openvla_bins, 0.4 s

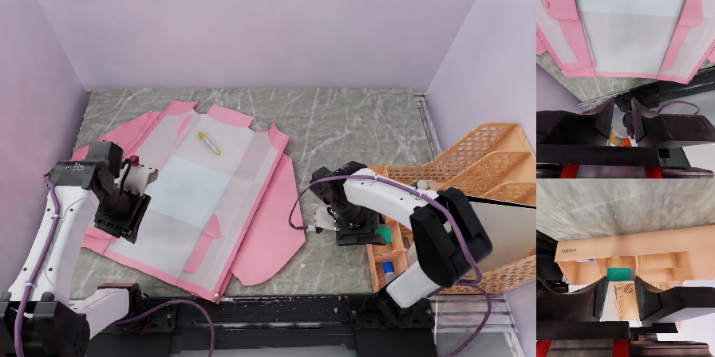R 275 134 922, 44 49 76, 10 -86 50, 51. L -317 124 831, 4 39 92, 95 28 -16, 34. Camera 937, 2 -52 -86

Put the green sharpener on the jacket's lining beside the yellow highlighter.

128 128 128 128 129 129 76 128 128 128 128 128 128 98
